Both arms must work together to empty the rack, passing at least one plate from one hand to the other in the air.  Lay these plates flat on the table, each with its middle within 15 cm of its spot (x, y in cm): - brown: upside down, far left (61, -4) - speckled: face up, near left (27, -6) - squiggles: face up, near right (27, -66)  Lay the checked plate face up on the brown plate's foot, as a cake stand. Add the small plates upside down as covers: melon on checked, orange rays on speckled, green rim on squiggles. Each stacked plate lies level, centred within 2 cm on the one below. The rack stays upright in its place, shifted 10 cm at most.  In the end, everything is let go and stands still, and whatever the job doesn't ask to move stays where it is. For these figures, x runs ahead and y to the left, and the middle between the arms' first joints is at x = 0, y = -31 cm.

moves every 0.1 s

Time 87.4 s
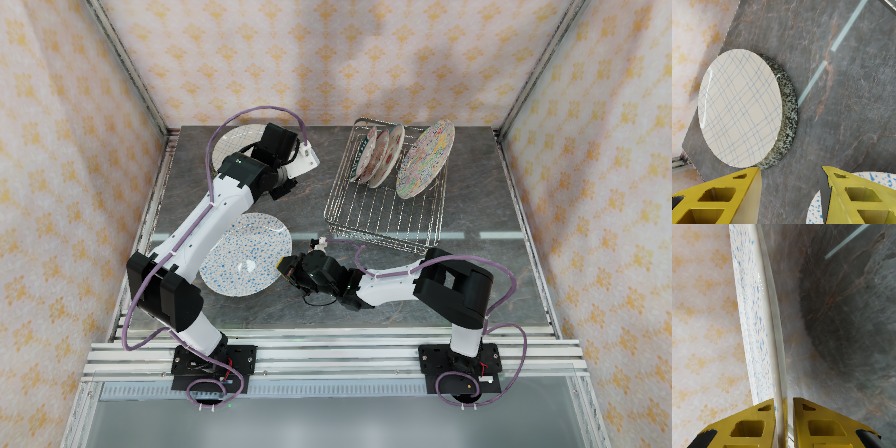C561 R466722342421544542539590478004 L471681386506577563550553431029

R497544502
R501540501498501495497
R500530501496501493497
R499524501495501491514
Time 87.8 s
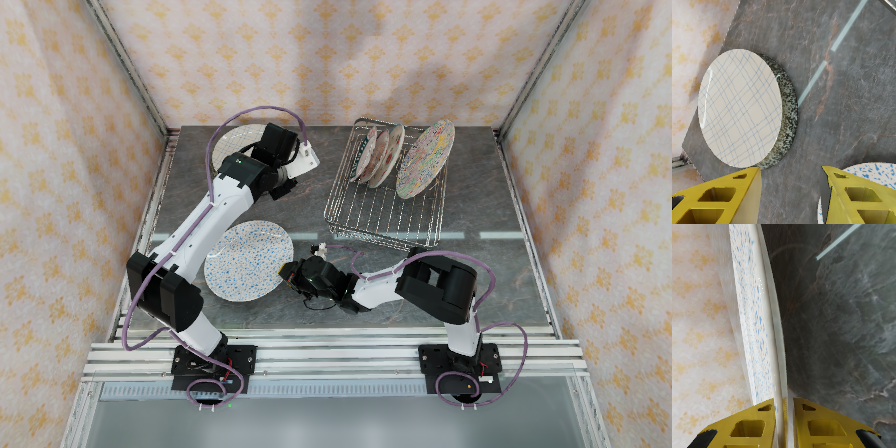C561 R466730341423548542542588477004 L471681386506577563550553431029

R499525501493501489505
R499525501493501489500
R503529499493501489500
R507533498493501488500
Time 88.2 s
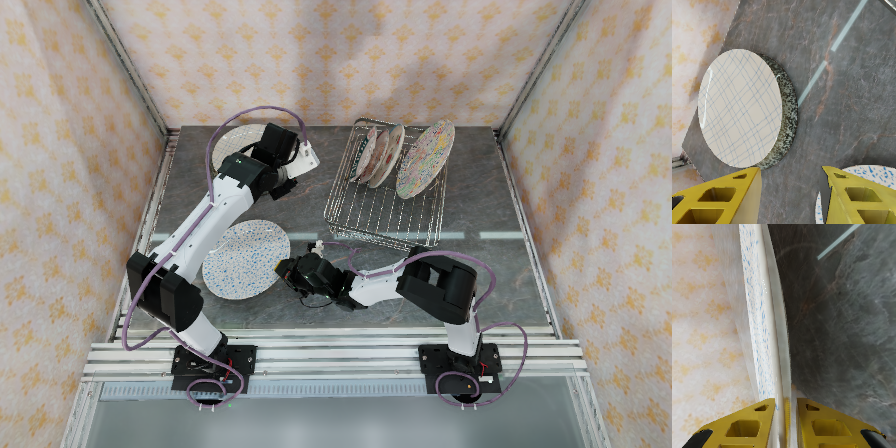C561 R464728342423548542541588476007 L471681386506577563550553431029

R508533497494501489500
R507532498494501489500
R509528496494500490515
R512524495495500490515
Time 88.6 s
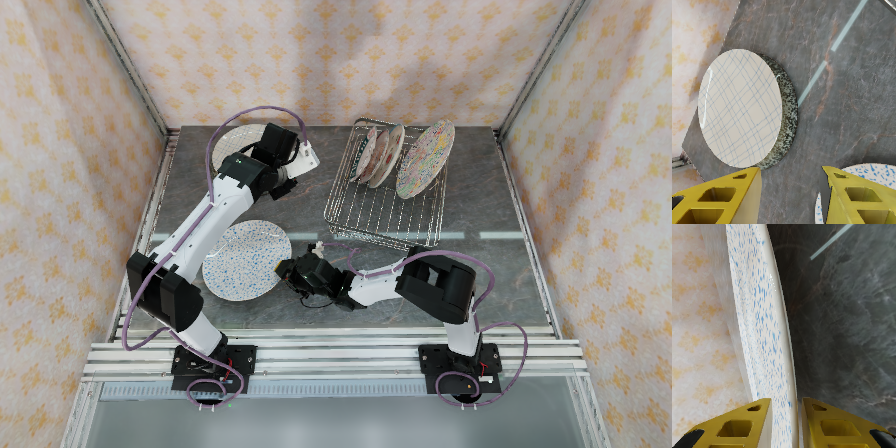C561 R465730342424551541544586475017 L471681386506577563550553431029

R517520491496500492509
R522518488496500493500
R528517485497500494500
R530510483497500495500
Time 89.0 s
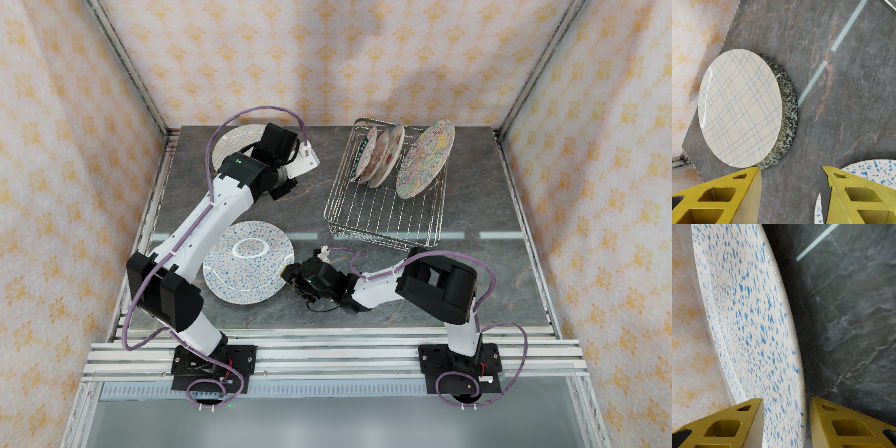C561 R470735340427556539549583472021 L471681386506577563550553431029

R526484485
R522462486
R539457501501503492500
R559467513501506482500
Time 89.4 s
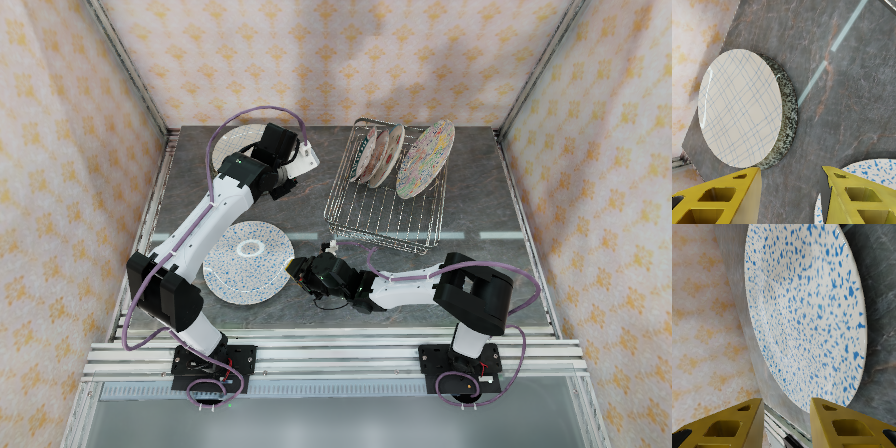C561 R475718339424550542543587474021 L471681386506577563550553431029

R577483522501509472500
R585492528501511467500
R585491527501510465500
R585488526502509465500
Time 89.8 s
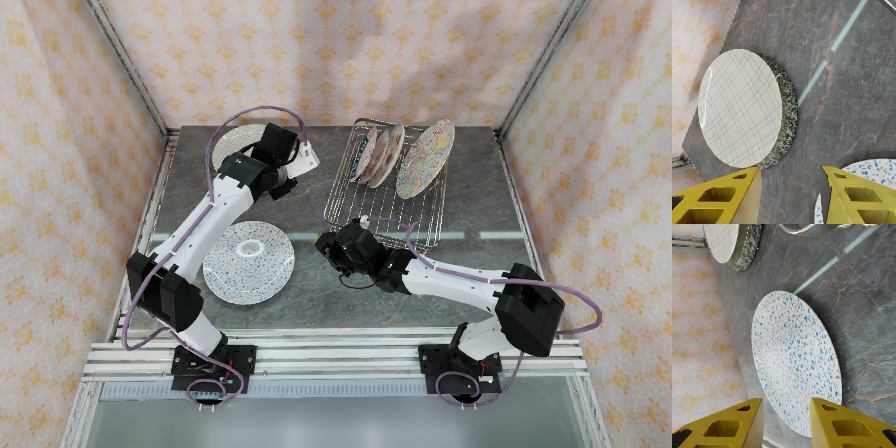C561 R496705351440559554553580472021 L471681386506577563550553431029

R586487525502509464500
R588488524501509464500
R588488523500509464500
R589487522500509464500
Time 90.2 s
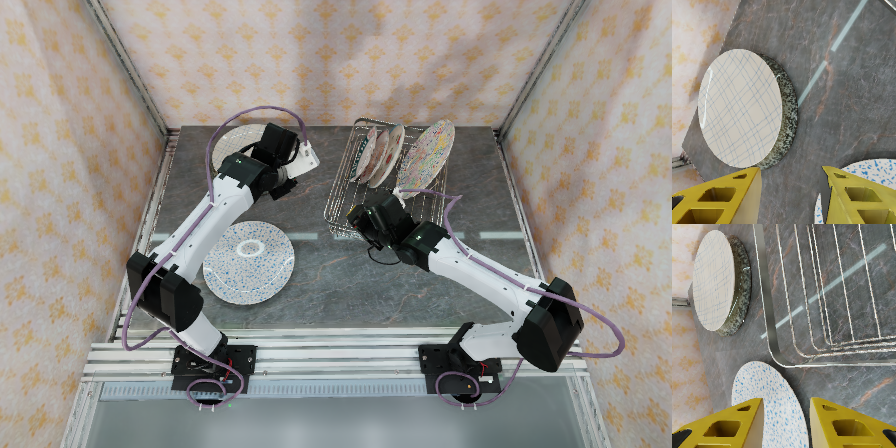C561 R519694365463567564566568468021 L471681386506577563550553431029

R588486521499509464500
R587485520499509465500
R587485520499508465500
R586486521498508466500
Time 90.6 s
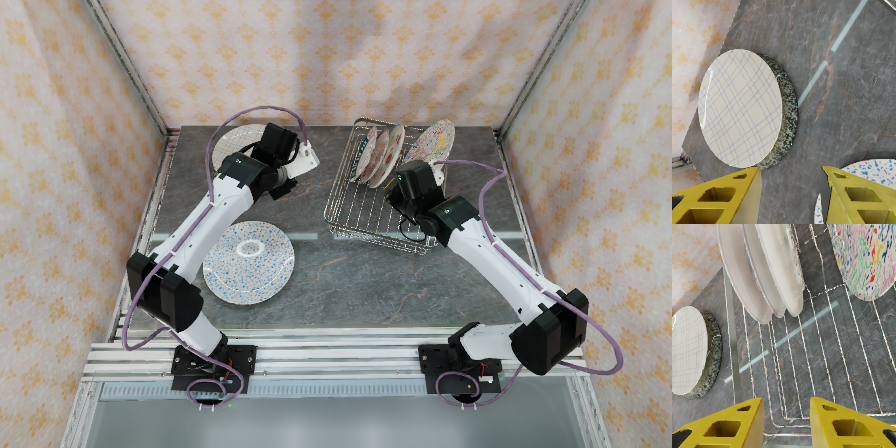C561 R543684376488568572576553462021 L471681386506577563550553431029

R585488522498509466500
R582490524497509466500
R556502513494505473500
R531510502492501481500
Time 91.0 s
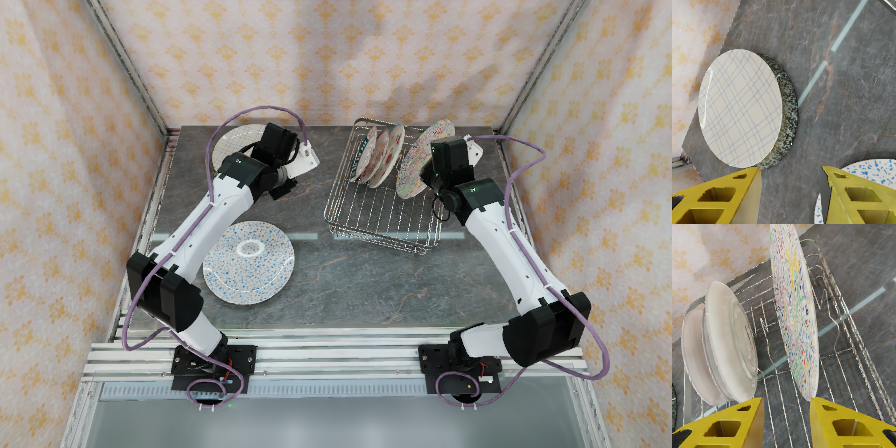C561 R565676386512564576581538455021 L471681386506577563550553431029

R513514494491499487500
R506514492491499490500
R506514492491500492500
R506514493492500493500
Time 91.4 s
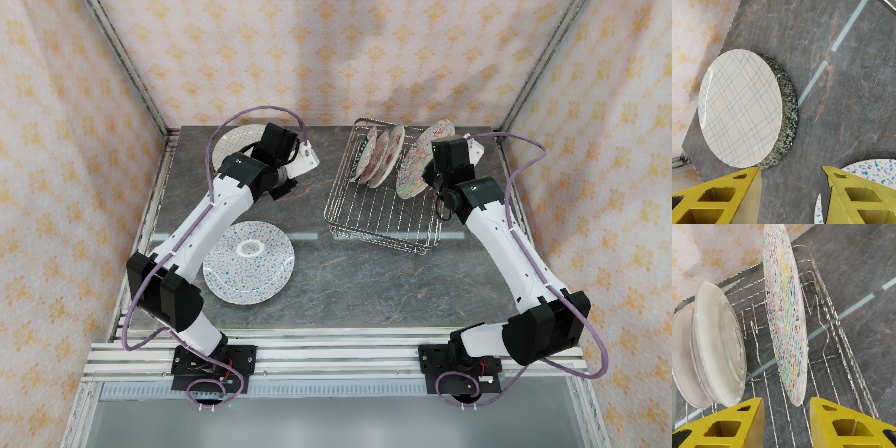C561 R567677386514565575583533455021 L471681386506577563550553431029

R504513493493500494500
R503510494495500496500
R501507496496500497500
R500504498
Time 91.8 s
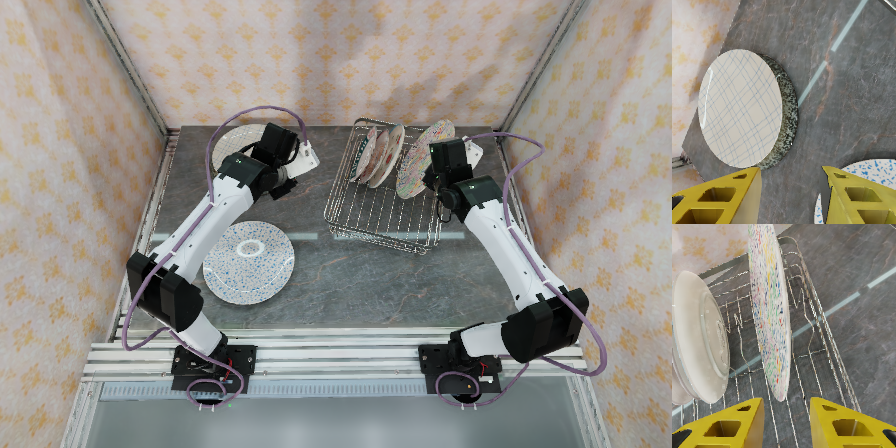C561 R568680384518568571585527454021 L471681386506577563550553431029

R499502499
hold
R499497501
R499497501
R499497501
R499498501
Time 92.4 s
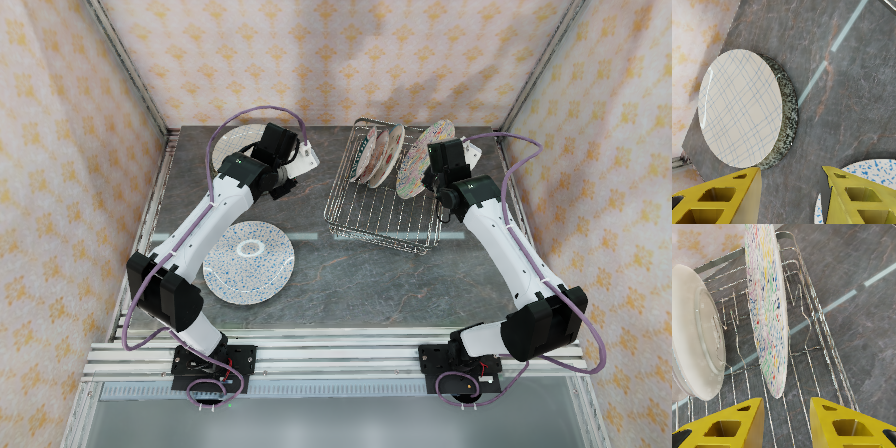C561 R568680384518569570585525454021 L471681386506577563550553431029

hold
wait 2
R502508509 L523508507501498490493
R505516518501500502500 L546516514502497480493
R507524526 L566524520502496471495
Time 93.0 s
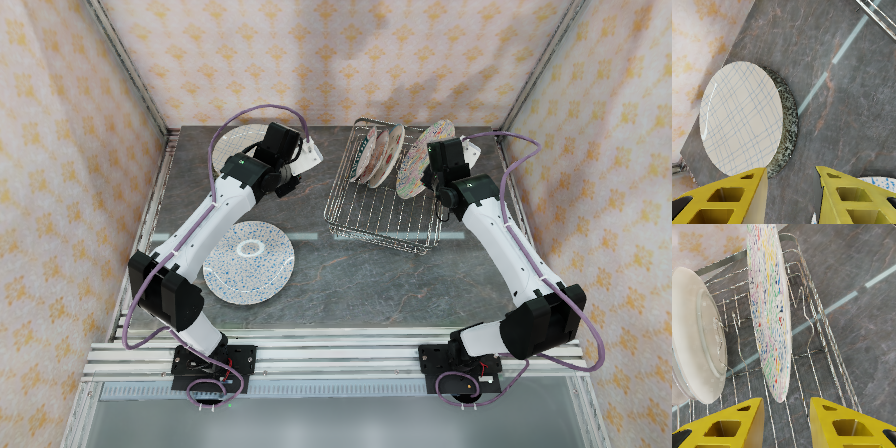C561 R568681386518568571585526453021 L477680389511573567555551434022

R508532531 L578535522501497466500
R506533529 L579542522499496464500
R503531527501498502500 L579540523500496462500
R500523523501497502500 L581533524501495461500
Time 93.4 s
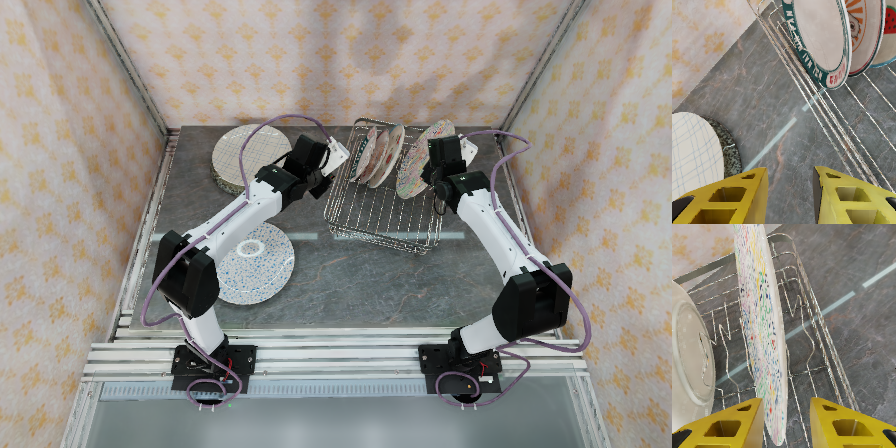C561 R570689394519569570584525452021 L498690396530566569570533437022

R499519520 L581530524502496460500
R496515516500498500500 L559521516501497470500
R495511513500498499500 L534515508499498480500
R493505510500498498492 L515507502499499488500
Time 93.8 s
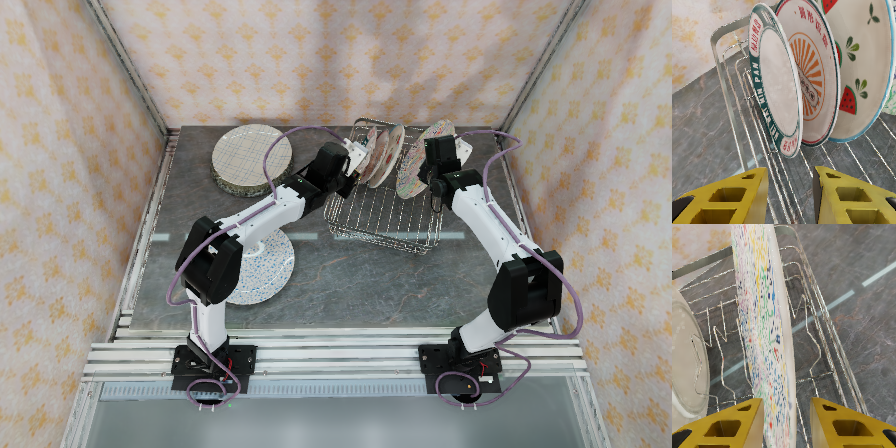C561 R570694398519570569585523452020 L514694401543554572579516441022

R494498509501499497492 L508507500499500492500
R495495507502499497481 L506512498497501496500
R499497504502500498486 L505516496496501497500
R500499503 L503516496496501499500
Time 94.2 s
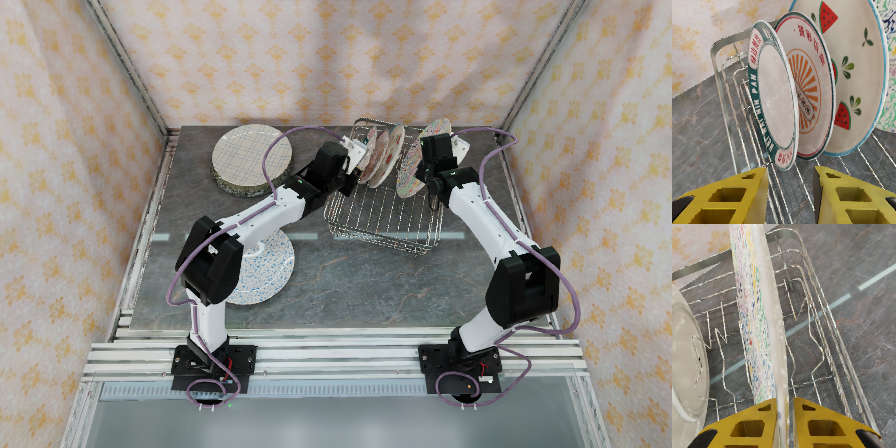C561 R569693399521569569585521453004 L516694401546551573580512441022

R499498504 L502514497497501500500
R500493503 L502510498
R500488503 L502506499
R501481503 L501503500
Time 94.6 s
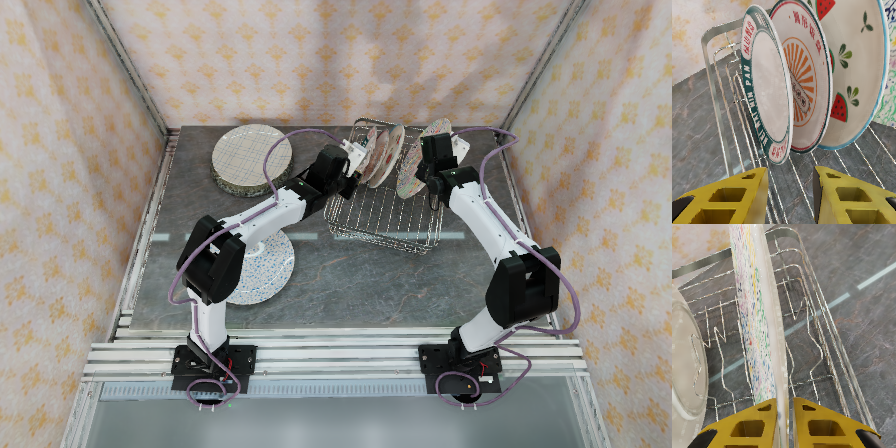C561 R569693398521570568586520452004 L516697401546553571580510440022

R502475503
R507466503503499501497
R512460502504500501497
R516454501504500502497
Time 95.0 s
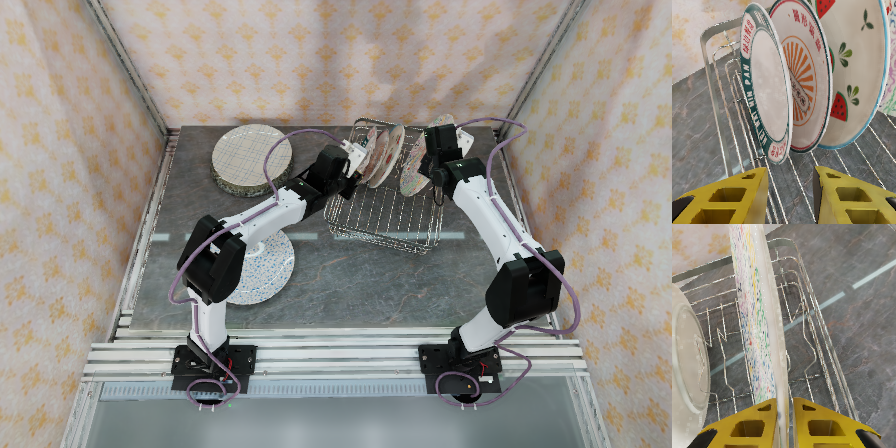C561 R571686397522571567586518453004 L516697401546553571580510440022

R519450500505500502497
R520447496505499502497
R519447492504499502497
R518446487503498502497
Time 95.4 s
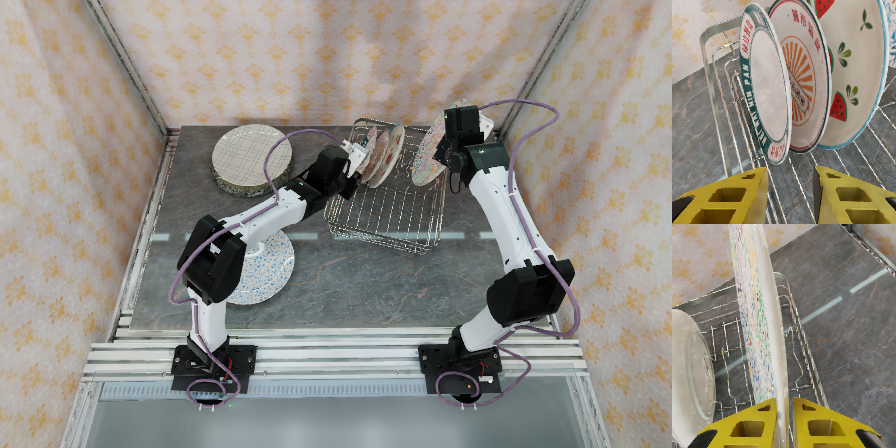C561 R577672396523570568586518452004 L516697401546553571580510440022

R517445483503498502497
R512452470503498502497
R506460459502498502497
R501474464501498502497
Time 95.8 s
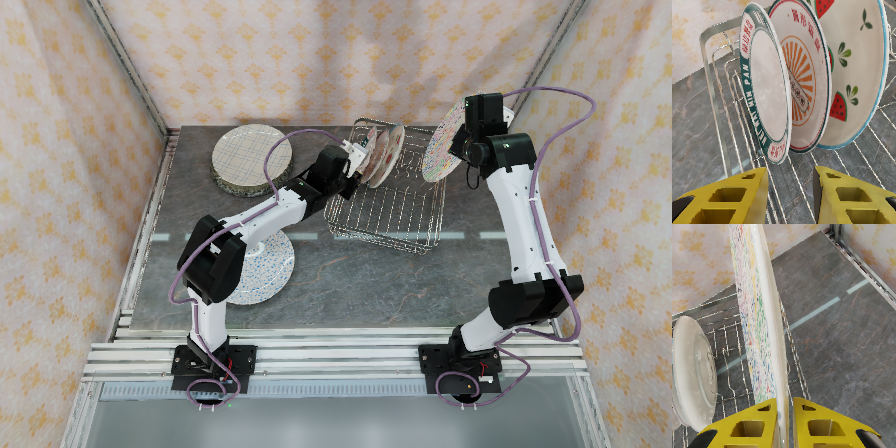C561 R581662389523571566586517452004 L516697401546553571580510440022

R500476475504499503497
R500477489507499503497
R499480496508499503497
R499480498508499503497
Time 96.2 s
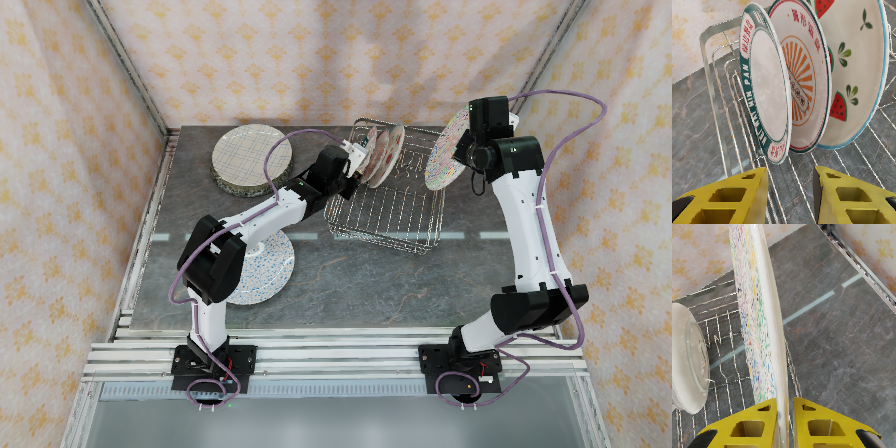C561 R581661385523573564586516451004 L516697401546553571580510440022

R499480499508499503497
R499480499508499503497
R499483500507500502497
R499488502506500501497
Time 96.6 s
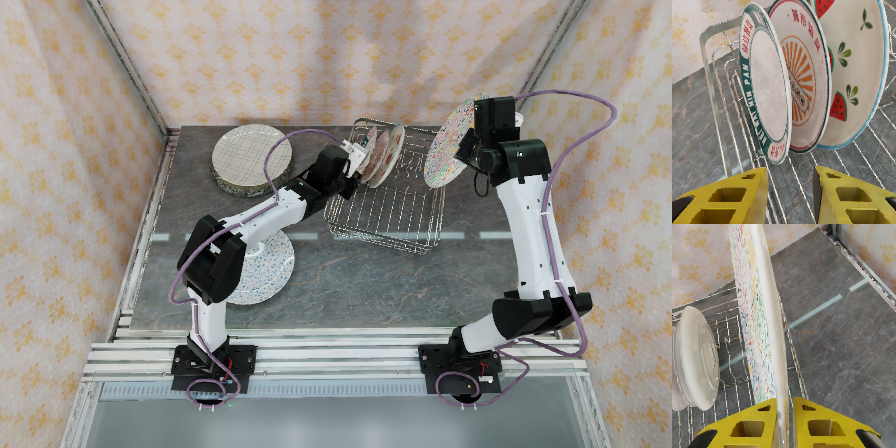C561 R581657383521570568586520453004 L516697401546553571580510440022

R500494505504500501497
R500498506
R500500505
R500501504
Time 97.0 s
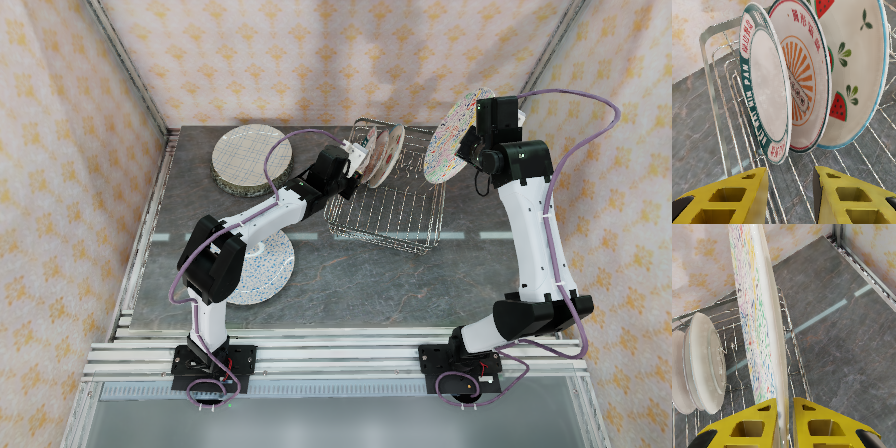C561 R581655384520568570586522454004 L516697401546553571580510440022

R500502503
R501503502
R501504501
R501504501
R501504501
R501504501
R500504500
R500504500
R500504501
R513512483500506508497 L506507508
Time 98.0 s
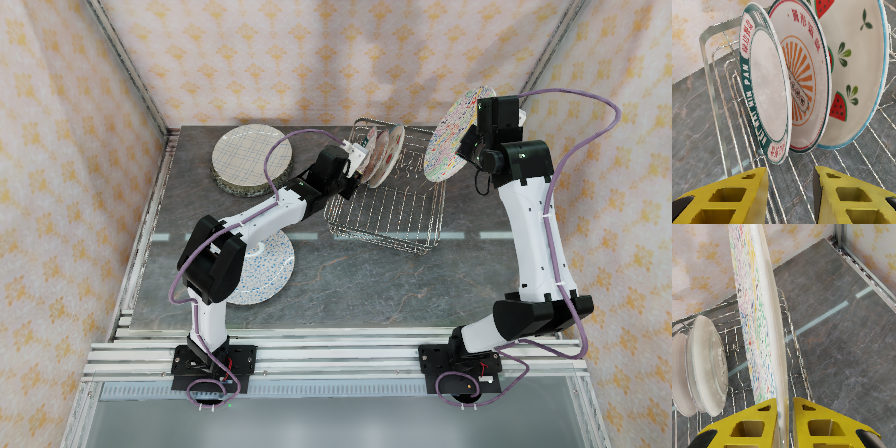C561 R581655385520568571586523454004 L516697401546553571579510440022

R527520465501513517497 L512514517
R540523447503518525497 L517519525
R542513439507520529497 L519518528
R535507440511519531497 L517509527
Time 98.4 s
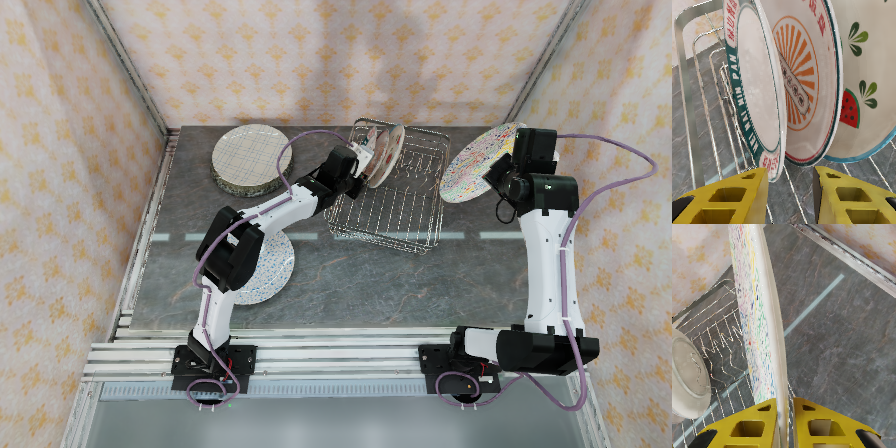C561 R597664368521573566567538437004 L521707407545557569579511440022

R528509445511516532497 L514502525504500498500
R520515447510513534497 L510497522504500498500
R514518448509510535497 L507496519503500497500
R503523447509507536497 L503496516503500497495
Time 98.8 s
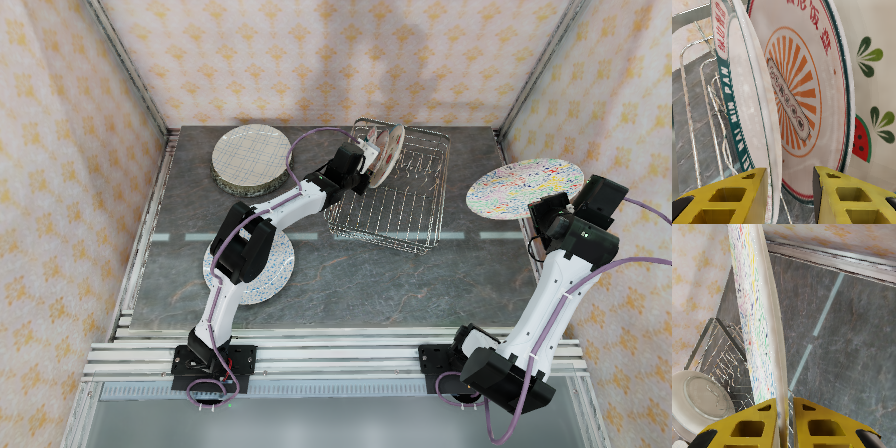C561 R614668348520570568534560428004 L525709412545555570579511440021

R493525446510504537497 L500496512502500497495
R480537455510500538497 L498494510502500496493
R471546465511498539497 L497492509502500495495
R465556495508493531497 L499491508502500495484
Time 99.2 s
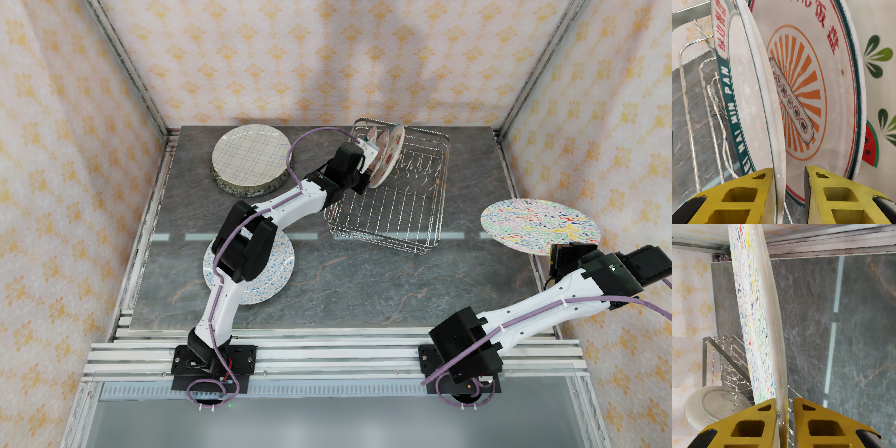C561 R620682331511572569501569428004 L525710413546555570579510440009

R465559521506490524497 L500492506502500495487
R473554545504489512497 L502492504502501496500
R486547556502493504497 L500491505502500497500
R498525542503498499497 L500486505502500497500
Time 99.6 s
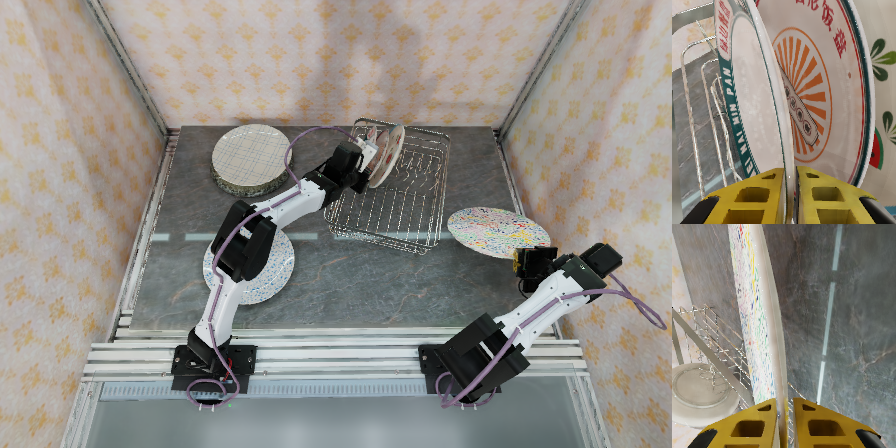C561 R611702342493574567503568426004 L525710413546555569579509440004

R505509524503503500497 L501482505502500497496
R507500509503505502497 L503475504502500497496
R500501503501503504497 L504468504502500497496
R494503501500500506497 L506458504503500496496
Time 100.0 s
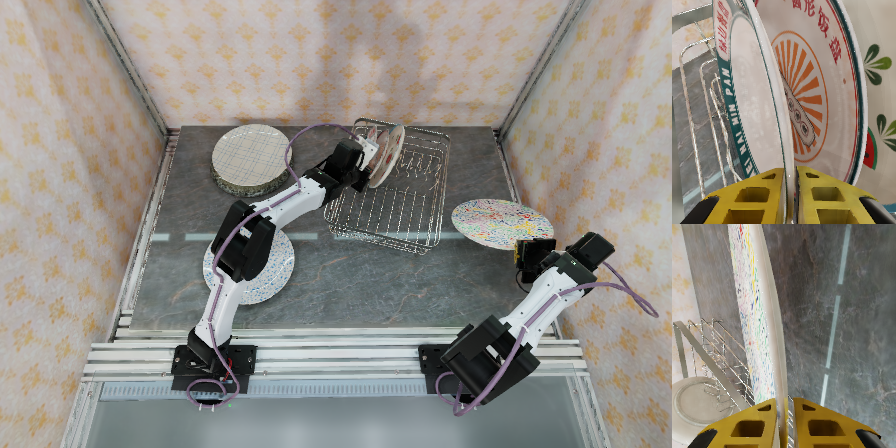C561 R615702346499572570503570428004 L525707413547557568579508439004

R492504499499499506497 L508450503504499496496
R491504499499499506497 L508444502504499496496
R491503499500499505497 L508443499503499497496
R491503499500499504497 L506443496502499498496
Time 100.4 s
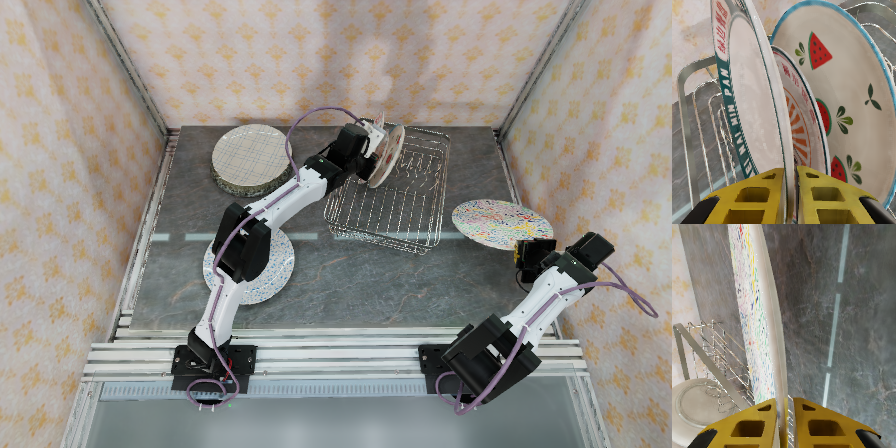C561 R615703346498572569501569428004 L529693414549553569578508438004

R492503499500498504497 L504446493
R493501499500498503497 L501450488
R495499499 L499453484499497500496
R497500500 L492459472499496501496
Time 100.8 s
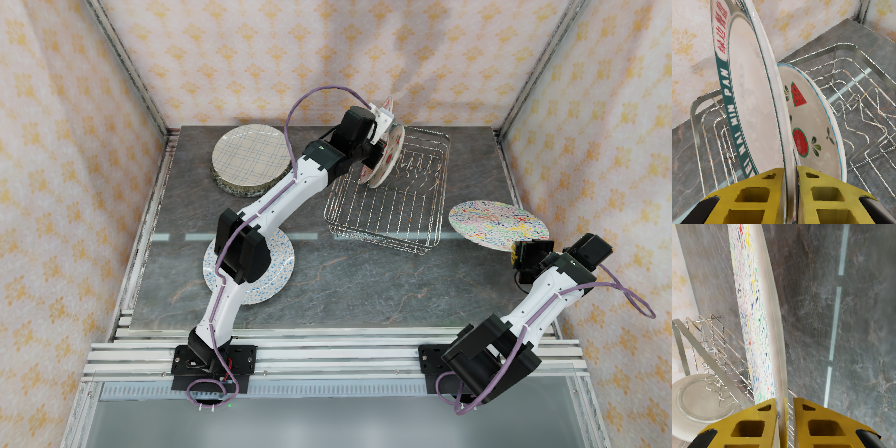C561 R613703346495572569499569428004 L531677410551552568577508437004

L486463462499496500496
L484473469499495500496
L483468479502495498496
L485460494506495495496
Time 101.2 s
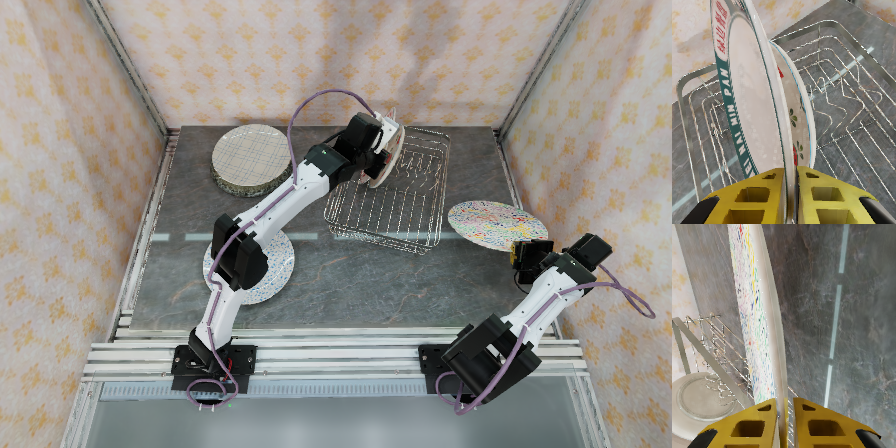C561 R613703346495572569499569428004 L531678401549558565576508436004

L485464499506495495496
L486468499506495496496
L487468499506495496497
L488469499505496495496
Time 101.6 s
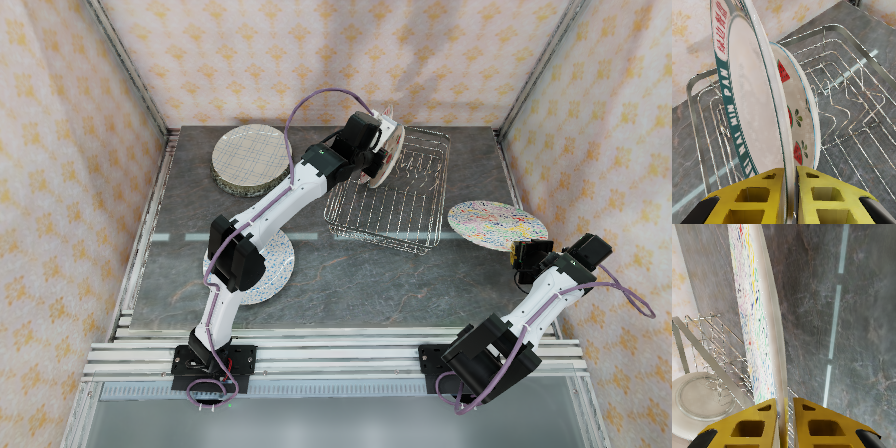C561 R613703346495572569500569428004 L530675401548557567578508438004

L492473500505497496496
L496483500503498497497
L500495502
L502503503
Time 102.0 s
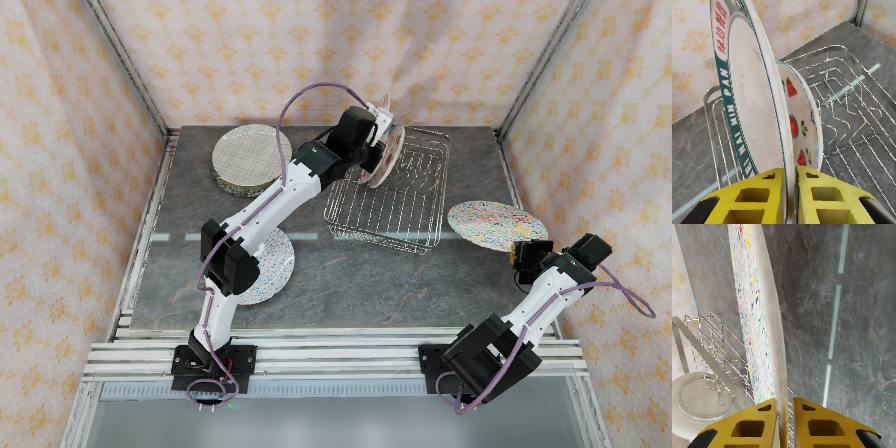C561 R613703346495572569500569428004 L528669400548553570579508440004

L503504503
L503504502
L503504502
L503504502
L503503502
L503504502
L503503502
L502504502
L502504502
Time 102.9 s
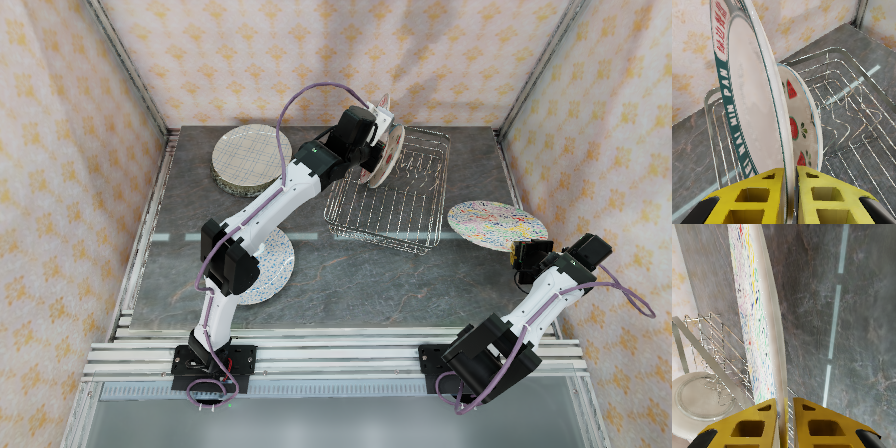C561 R613703346495572569500569428004 L528668400548552570579508440004

L502504502
L502505501
L501504501
hold
